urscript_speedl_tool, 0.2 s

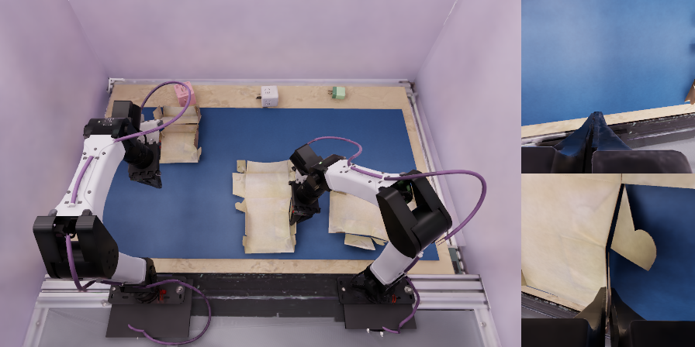R 99 925 357, -32 95 -3, 95 32 2, 2. L -270 799 415, 17 97 19, 98 -17 0, 0. Camera 959, 0 88 48, 100 0 0

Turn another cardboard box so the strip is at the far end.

speedl(in_tool([-0.030, -0.016, 0.013, -0.02, -0.08, -0.03]), a=5) # right
rq_move(255) # right
speedl(in_tool([0.000, 0.000, 0.000, 0.00, 0.00, 0.00]), a=5) # left
rq_move(255) # left
